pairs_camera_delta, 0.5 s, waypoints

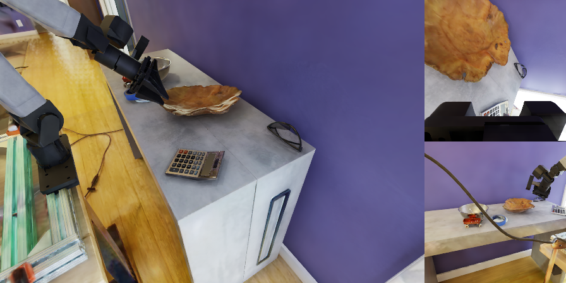R -143 -121 617, 78 40 48, 63 -43 -65, 26. Camera 433, -4 -77 -64

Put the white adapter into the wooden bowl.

position x=-60 y=-134 z=+142 rotation rx=+22.6 ry=-19.0 rz=+11.8 grip=+1
